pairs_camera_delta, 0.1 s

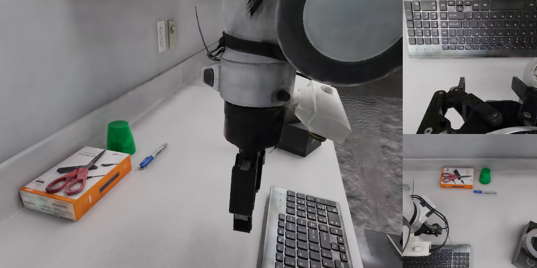R 66 108 431, 0 91 42, -27 40 -87, 82. Camera 380, 0 -91 -42

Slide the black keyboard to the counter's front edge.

position x=-3 y=-7 z=-3 rotation rx=-0.1 ry=+0.0 rz=+0.0 grip=-1
